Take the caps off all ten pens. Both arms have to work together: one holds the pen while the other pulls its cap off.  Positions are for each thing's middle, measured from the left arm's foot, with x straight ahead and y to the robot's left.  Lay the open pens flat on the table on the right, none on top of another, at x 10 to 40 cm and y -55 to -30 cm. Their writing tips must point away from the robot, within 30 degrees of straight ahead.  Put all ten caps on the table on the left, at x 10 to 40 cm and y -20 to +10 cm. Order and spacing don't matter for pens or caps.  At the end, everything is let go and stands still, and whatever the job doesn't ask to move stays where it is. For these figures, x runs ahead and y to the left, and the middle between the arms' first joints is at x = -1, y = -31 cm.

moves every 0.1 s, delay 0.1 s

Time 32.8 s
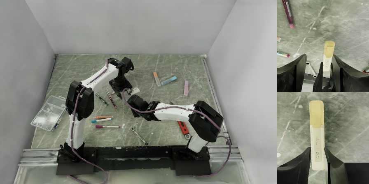C558 R502728356472576559588496546023 L484718375502600509584493554046

R487481492503491506490 L506504485493499502500
R488481494503493507490 L504503486494499502500
R489481497503494507490 L501503488494499502500
R489480499503495507490 L499502488494499502500
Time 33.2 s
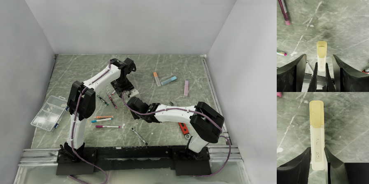C558 R501728353469576558586496551023 L487718374502600508584494554046

R490480501502496507490 L498501488494499502500
R490481501502496506490 L498501488494499502500
R490481501502496506490 L498501488494499502500
R491482502503497506490 L498502489495500502500
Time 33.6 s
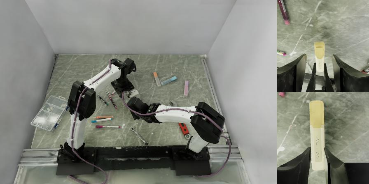C558 R501727353467575557585497552023 L487718373502600507583494555046

R493487502502498505490 L498501492496500501500
R495493502501499503490 L499500496
R497498501
hold
